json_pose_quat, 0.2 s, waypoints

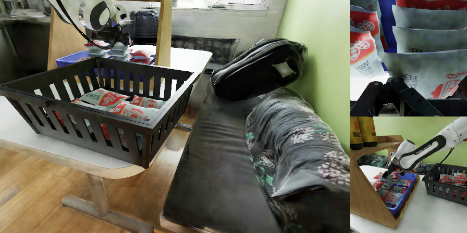R 835 353 134, 49 39 -78, -58 81 5, 71. Camera 248 -528 323, 67 54 -51, 65 -76 4
{"arm": {"position": [0.835, 0.353, 0.134], "rotation": [0.310, -0.279, 0.901, 0.123], "gripper": 0.071}}

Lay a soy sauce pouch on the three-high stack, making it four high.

{"arm": {"position": [0.837, 0.363, 0.133], "rotation": [0.313, -0.302, 0.894, 0.109], "gripper": 0.088}}
